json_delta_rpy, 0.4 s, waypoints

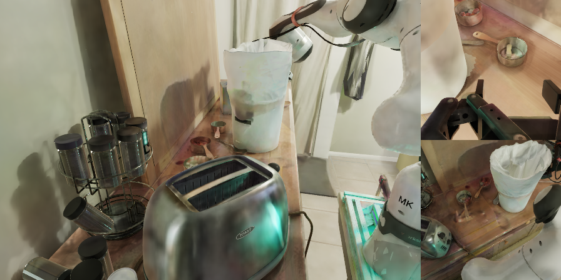R 454 -495 106, 48 63 -61, 76 -65 -8, 70. Camera 272 532 426, 28 -86 -43, -95 -30 -2

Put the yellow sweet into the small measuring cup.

{"arm": {"position": {"x": 1.0, "y": -3.2, "z": -2.4}, "rotation": {"roll": -0.5, "pitch": -0.1, "yaw": 0.5}}}
